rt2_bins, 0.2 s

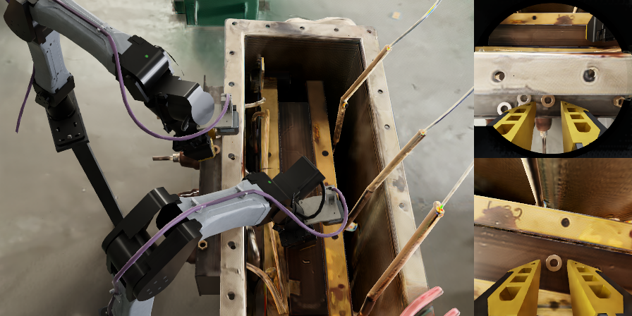R 412 -226 735, 44 -10 -89, -21 -98 1, 33. L 284 -17 840, 44 -18 -88, -38 -93 1, 32. Camera 127 -543 1702, 19 47 -86, 93 -38 0

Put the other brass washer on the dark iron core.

0 128 128 128 128 128 128 165 128 128 128 128 128 128 163
